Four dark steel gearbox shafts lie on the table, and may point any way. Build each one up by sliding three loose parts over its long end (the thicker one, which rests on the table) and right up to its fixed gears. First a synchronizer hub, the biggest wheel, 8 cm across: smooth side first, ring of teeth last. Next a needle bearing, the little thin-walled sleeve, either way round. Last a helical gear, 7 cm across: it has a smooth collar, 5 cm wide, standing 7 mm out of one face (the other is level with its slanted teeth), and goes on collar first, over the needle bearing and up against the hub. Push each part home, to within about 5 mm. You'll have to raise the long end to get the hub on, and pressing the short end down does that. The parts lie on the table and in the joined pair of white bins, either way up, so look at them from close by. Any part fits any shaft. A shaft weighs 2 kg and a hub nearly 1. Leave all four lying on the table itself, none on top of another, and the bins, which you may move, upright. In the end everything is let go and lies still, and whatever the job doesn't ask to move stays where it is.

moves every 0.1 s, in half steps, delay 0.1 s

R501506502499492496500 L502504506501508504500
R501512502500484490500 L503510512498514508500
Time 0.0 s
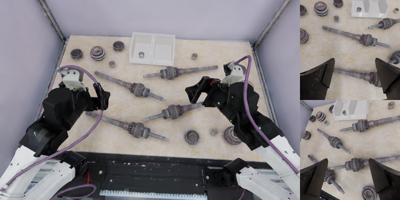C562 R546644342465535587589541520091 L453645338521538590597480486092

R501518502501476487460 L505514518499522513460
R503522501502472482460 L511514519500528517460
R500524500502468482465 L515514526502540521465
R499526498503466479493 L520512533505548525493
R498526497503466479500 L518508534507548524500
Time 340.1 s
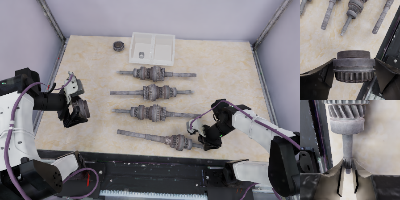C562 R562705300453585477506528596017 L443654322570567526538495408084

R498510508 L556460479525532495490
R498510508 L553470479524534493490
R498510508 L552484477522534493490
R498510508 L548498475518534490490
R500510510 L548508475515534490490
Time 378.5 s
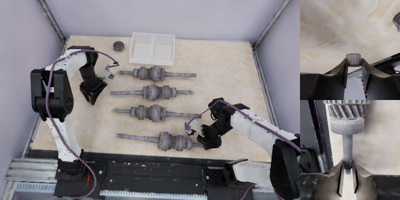C562 R563703300459588478504527596017 L434694350507597477577480440031

R497496499 L546482454522528444490
R497496499 L548484453524528443490
R497496499 L550484452524528443490
R497496499 L551486451523528441490
R497496499 L551486451523528441490
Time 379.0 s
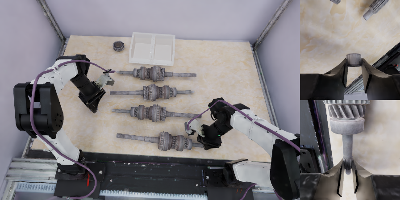C562 R563703300459588478504527596017 L440691339531594484560468427031

R497496499 L553486450523528441490
R497496499 L553484447525528440490
R497496499 L553482447525528440490
R497496499 L555482446525528440490
R497496499 L555480446525528440490
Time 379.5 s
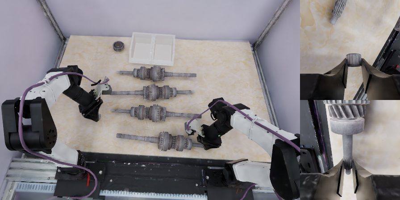C562 R563703300459588478504527596017 L446688329553584487539462416031

R497496499 L556480440522528439490
R497496499 L558478439521526438490
R497496499 L558478439522526437490
R497496499 L558482451522520439490
R497496499 L557486464524512443490
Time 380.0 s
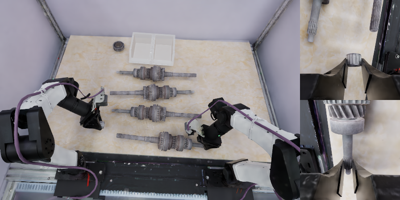C562 R563703300459588478504527596017 L453687317574565484511465407031

R497496499 L555490470516508453490
R497496499 L550492474510504462490
R497496499 L541492479507502471490
R497496499 L535494481503500476490
R497496499 L534494482503502479490
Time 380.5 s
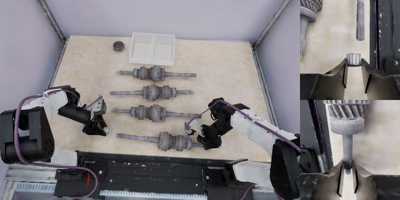C562 R563703300459588478504527596017 L458688312582554483501468405031

R497496499 L532496483502502482490
R497496499 L530496484502500482490
R497496499 L529496483500500483490
R497496499 L526496485500498483490
R497496499 L523492492502498484490
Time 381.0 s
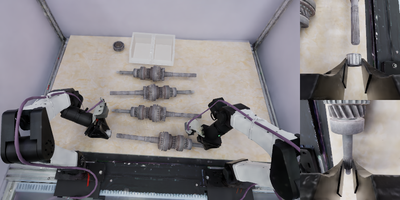C562 R563703300459588478504527596017 L460689310583552480497468405031

R497496499 L520492494503496486490
R497496499 L519490497503496486490
R497496499 L517490496501496487490
R497496499 L518490495500496486490
R497496499 L514492495499496488490
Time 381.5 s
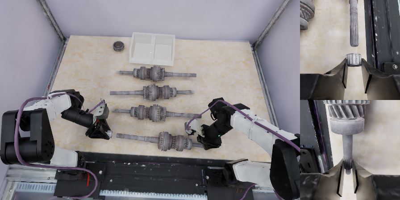C562 R563703300459588478504527596017 L461689309584550480497468405031

R497496499 L511494498500498490490
R497496499 L507494500501498494490
R497496499 L504496502
R497496499
R497496499
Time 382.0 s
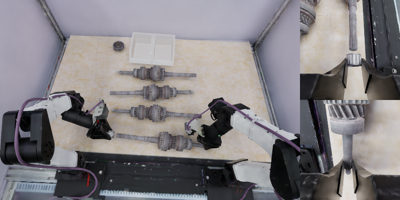C562 R563703300459588478504527596017 L463688309587546482497469405031

R497496499
R497496499
R497496499
R497496499
R497496499
R497496499
R497496499
R497496499 L501502497
R497496499 L502504499499502503490
R497496499 L504504499
R497496499 L506504498498502504490
R497496499 L506504501
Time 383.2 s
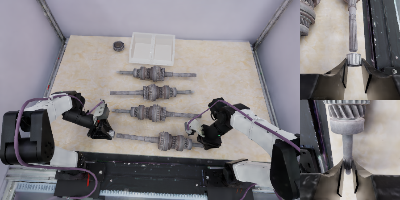C562 R563703300459588478504527596017 L464688309586547481496469405031

R497496499 L507506503495500503490
R497496499 L509506503
R497496499 L514504503
R497496499 L514504503497500502490
R497496499 L514502500496502501490
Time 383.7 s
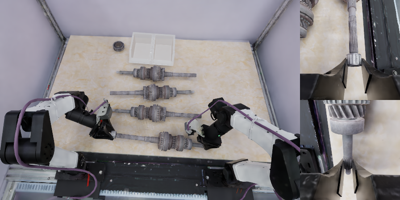C562 R563703300459588478504527596017 L466689309585548479495467406031

R497496499 L516500499497504499490
R497496499 L515500497
R497496499 L512498499
R497496499 L507498503
R497496499 L505498504
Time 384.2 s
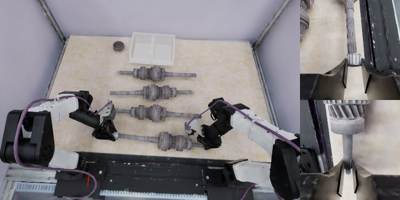C562 R563703300459588478504527596017 L468689308584549476492466406031

R497496499 L504498502
R497496499 L504498502
R497496499 L504496502
R497496499 L504496502
R497496499 L501496502
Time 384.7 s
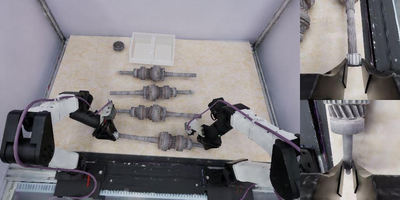C562 R563703300459588478504527596017 L468689308584548476493466406031

R497496499
R497496499
R497496499
R497496499
R497496499
R497496499 L521504505500496500490
R497496499 L542508512503492501490
R497496499 L570510518506488498490
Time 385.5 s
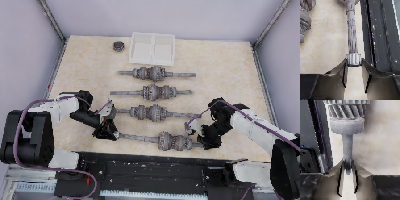C562 R563703300459588478504527596017 L470689308585548476493466406031

R497496499 L586508527509482496490
R497496499 L595502530508480494490
R497496499 L599500532506480494490
R497496499 L592502525503484498490
R497496499 L583508516499486503490
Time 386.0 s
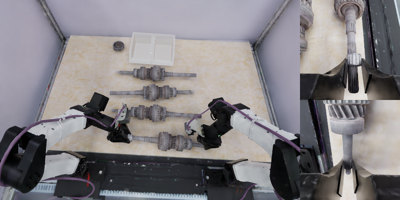C562 R563703300459588478504526596017 L485691306586547479494469405031

R497496499496504498490 L573506516501490504490
R497496499496504498490 L568504514501492504490
R498496497496504498490 L559502516502494503490
R498496497495504496490 L557500517504494502490
R498496497495506496490 L552496516503494501490
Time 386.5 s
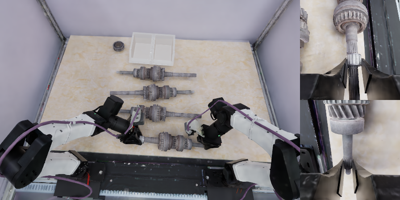C562 R563703301459589478503526597017 L496692305585549479495468405031

R498496497495506496490 L550494517504496499490
R498496497495506496490 L546494517505494497490
R498496497495506496490 L544492519506494494490
R498496497495506496490 L541494518504492492490
R498496497495506496490 L538498517503492491490
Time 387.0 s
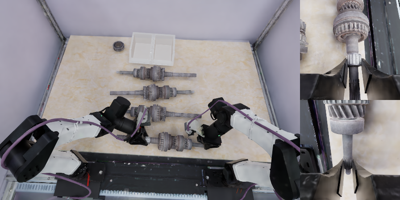C562 R563703301459589478503525597017 L502693304585548479495468405031

R498496497495506496490 L540500516504492492490
R498496497495506496490 L541502514504494492490
R498496497495506496490 L542500512506494494490
R498496497495506496490 L541500514507494496490
R498496497495506496490 L538500513507494496490
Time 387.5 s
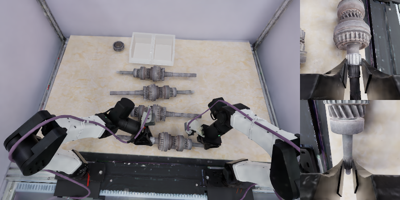C562 R563703301459589478503525597017 L507694304586546480495467406031

R498496497495506496490 L531500513506494498490
R498496497495506496490 L529500511504494499490
R498496497495506496490 L528500510504496499490
R498496497495506496490 L532502508
R498496497495506496490 L531502506503498501490
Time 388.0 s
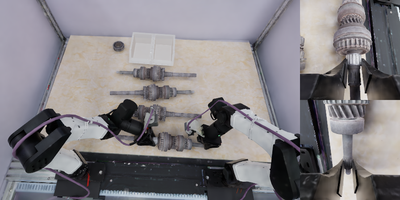C562 R563703301459589478503525597017 L510694304587545481496468405031

R498496497495506496490 L526500506
R498496497495506496490 L520500508
R498496497495506496490 L517500508
R498496497495506496490 L516500509
R498496497495506496490 L516500509
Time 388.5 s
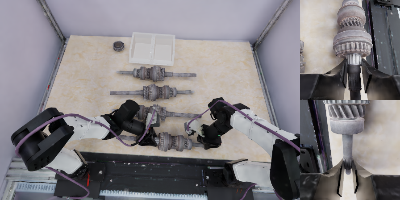C562 R563703301459589478503525597017 L512694304587545480495468405031

R498496497495506496490 L513500508
R498496497495506496490 L510500508
R498496497495506496490 L510500508
R498496497495506496490 L510498508
R498496497495506496490 L510498508
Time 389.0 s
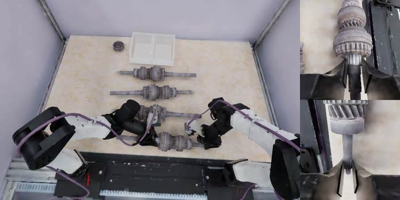C562 R563703301459589478503525597017 L512694304587546480496467406031

R498496497495506496490 L510498508
R498496497495506496490 L510498508
R498496497495506496490 L510498508
R498496497495506496490 L510498508
R498496497495506496490 L510498508
R498496497495506496490 L510498508
R498496497495506496490 L505500504502500499490
R498496497495506496490 L500500500500500500490
R498496497495506496490 L500500500500500500526
R498496497495506496490 L500500500500500500526
R498496497495506496490 L500500500500500500522
R498496497495506496490 L500496507
R498496497495506496490 L502494511
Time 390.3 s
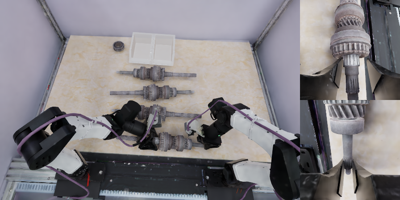C562 R563703301459589478503525597017 L512695303586547479496465406056

R498496497495506496490 L502494511
R498496497495506496490 L501494509
R498496497495506496490 L501478512502498499500
R498496497495506496490 L500464514499500503500
R498496497495506496490 L491436537501494504500
R498496497495506496490 L483410557503488505500
R498496497495506496490 L466400578506482506500
R498496497495506496490 L453404585505478511500
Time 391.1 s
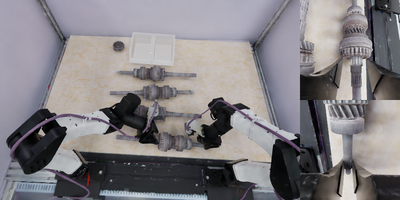C562 R563703301459589478503525597017 L512684311587547485502466406056

R498496497495506496490 L446416592503476512500
R498496497495506496490 L443422594506476513500
R498496497495506496490 L441426602508474512500
R498496497495506496490 L440426608510474510500
R498496497495506496490 L447442601511476509535
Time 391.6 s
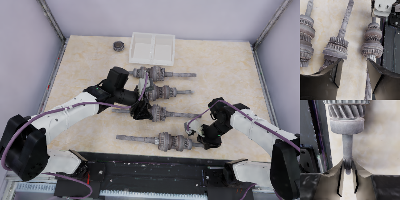C562 R563703301459589478503525597017 L503665333587549503520471407056

R498496497495506496490 L452462590507480510535
R498496497495506496490 L457484580505482511526
R498496497495506496490 L465494560502486511500
R498496497495506496490 L467490566507484510500
R498496497495506496490 L466484571508484509500
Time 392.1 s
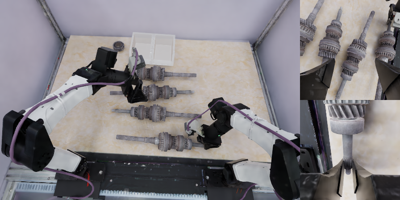C562 R563703301459589478503525597017 L497659348585550514531474409091

R498496497495506496490 L462480586510480508500
R498496497495506496490 L464486575508482509500
R498496497495506496490 L464492575508482509500
R498496497495506496490 L464494575508482509500
R498496497495506496490 L460492590508480509500
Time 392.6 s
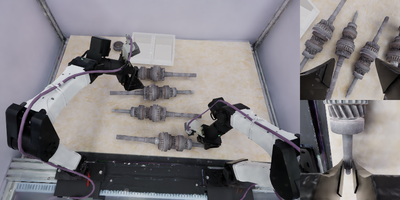C562 R563703301459589478503525597017 L492655362583551524540477411091

R498496497495506496490 L461494577508482509500
R498496497495506496490 L461496577508482509500
R498496497495506496490 L461500577508482509500
R498496497495506496490 L458498591511480509500
R498496497495506496490 L461500577508482509500
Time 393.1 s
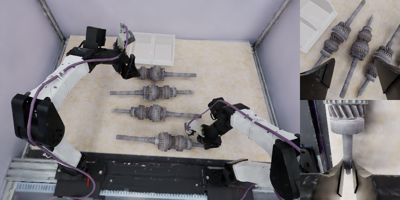C562 R563703301459589478503525597017 L486654376579551534550480416091

R498496497495506496490 L462504579508482509500
R498496497495506496490 L461502582510482508500
R498496497495506496490 L456502595513478508500
R498496497495506496490 L460504580510480508500
R498496497495506496490 L460506583510478508500
